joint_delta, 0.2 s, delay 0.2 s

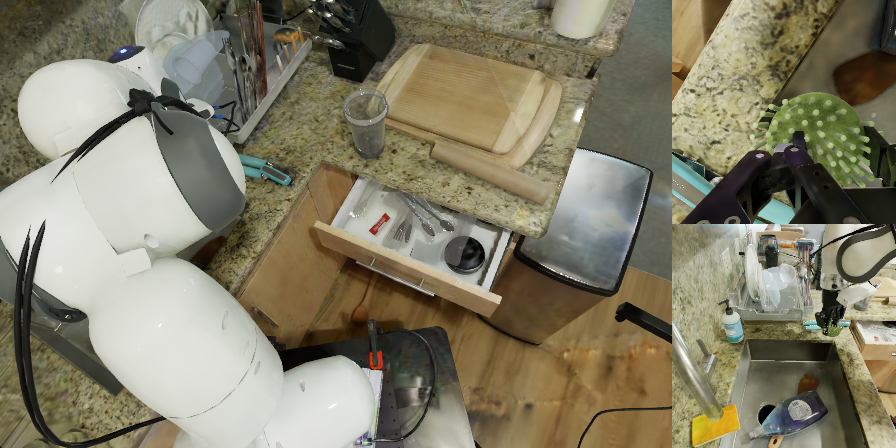R joints 15 17 5 -114 1 123 18, 527 191 250, -16 -1 -99, 2 100 -1, 46. Camera -30 -154 983, 49 7 -87, -12 -98 -15

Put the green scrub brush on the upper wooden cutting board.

R416408435398509517406460
